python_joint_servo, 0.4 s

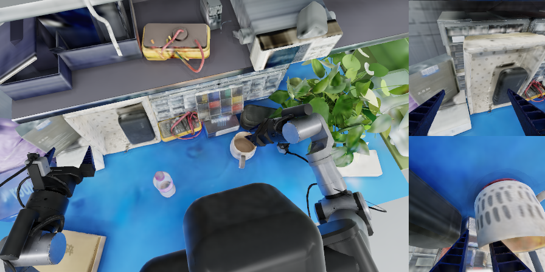R joints -20 -35 -2 -98 -52 78 60, 440 -253 71, 36 31 -88, -64 77 1, 32. L joints 10 41 29 -135 58 49 91, 438 331 316, 93 -23 -27, -23 -97 3, 103. Camera 88 27 1021, 38 -10 -92, -26 -97 0
right.servo_j([-0.345, -0.613, -0.036, -1.707, -0.913, 1.369, 1.040])
right.gripper.move(0.032)
left.servo_j([0.171, 0.709, 0.510, -2.348, 1.020, 0.849, 1.592])
left.gripper.move(0.103)

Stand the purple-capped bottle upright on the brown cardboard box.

right.servo_j([-0.327, -0.636, -0.065, -1.768, -0.934, 1.411, 1.069])
